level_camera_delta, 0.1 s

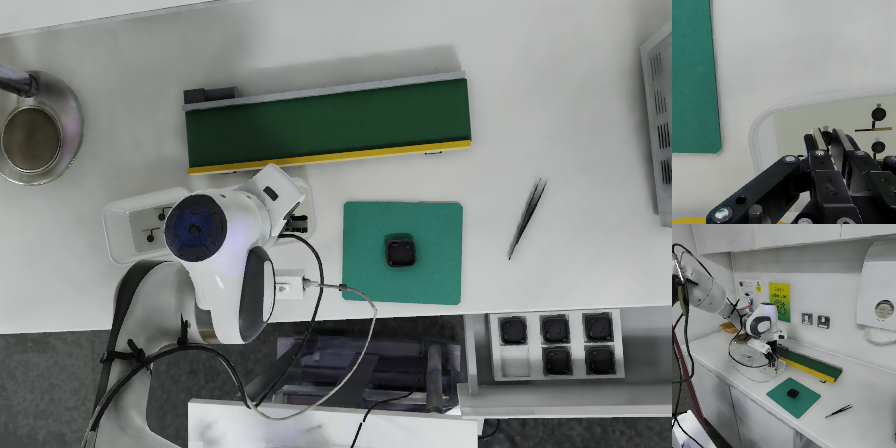R -240 862 -10, 0 100 1, -100 0 -1, 12. Camera 917, -17 99 -1, 99 17 0

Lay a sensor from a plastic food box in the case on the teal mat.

R544448486499498499488
